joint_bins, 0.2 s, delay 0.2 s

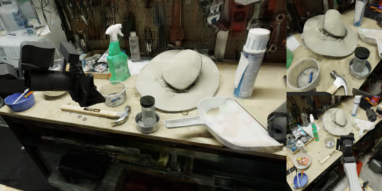R joints -40 97 76 -3 0 5, 387 -326 136, 69 -59 -41, -67 -73 -8, 73. Camera -35 -620 468, 77 25 -58, 26 -96 -8

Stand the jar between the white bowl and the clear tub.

123 136 134 133 130 126 253
